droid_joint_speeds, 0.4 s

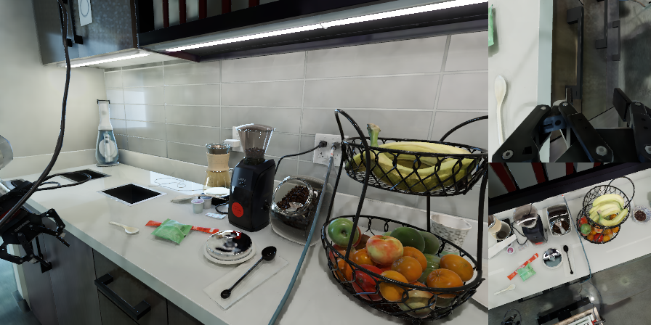R joints 44 6 15 -160 -65 137 36, 237 203 30, 45 -40 -80, -87 3 -50, 52. Camera 13 -479 402, 84 49 -22, 51 -86 3

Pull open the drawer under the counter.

[-0.06, 0.39, -0.18, 0.15, -0.49, 0.06, 0.33, 0.40]
